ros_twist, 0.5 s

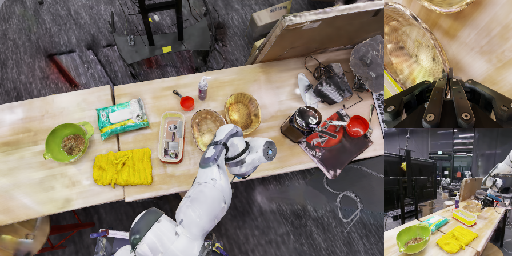R 516 -258 73, 22 36 -91, -53 -73 -42, 4. Camera 244 -139 1216, 29 3 -96, 9 -100 0

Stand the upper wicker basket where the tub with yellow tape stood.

twist: {linear: {x: 0.001, y: -0.001, z: 0.000}, angular: {x: 0.00, y: 0.00, z: 0.00}}
gripper: {position: 0.000}
